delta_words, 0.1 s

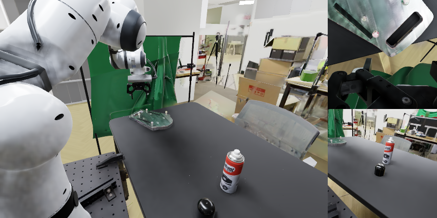R -158 378 952, 0 100 6, -99 1 -16, 87. Camera 491, 0 43 90, 100 0 0

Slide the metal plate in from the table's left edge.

R left 9 down 50 away 37 tipaway 3 ccw 7 tipleft 1 open 1
